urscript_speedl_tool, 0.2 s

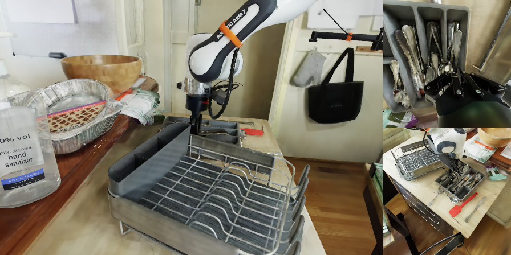R 26 396 730, 0 99 -13, -17 -13 -98, 9. Camera 451, 1 43 90, 100 -3 0

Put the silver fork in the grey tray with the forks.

speedl(in_tool([0.000, -0.002, 0.010, 0.01, -0.02, 0.00]), a=5)
rq_move(186)
